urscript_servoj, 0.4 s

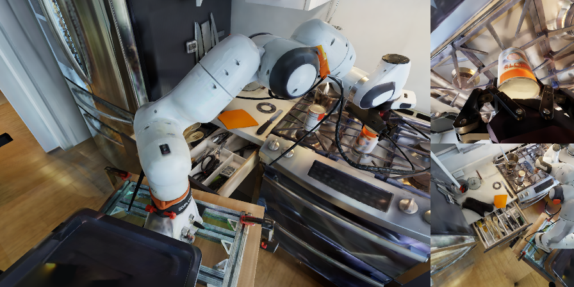R joints -50 49 -1 -74 3 143 -2, 523 -648 132, 21 -26 -94, 78 62 1, 75. Camera -344 -251 706, 71 23 -67, 31 -95 0
servoj([-0.8803, 0.8525, -0.0157, -1.2912, 0.0477, 2.4909, -0.0332])
rq_move(37)

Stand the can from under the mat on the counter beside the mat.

servoj([-0.8650, 0.6623, -0.0182, -1.3422, 0.0369, 2.3622, -0.0161])
rq_move(155)
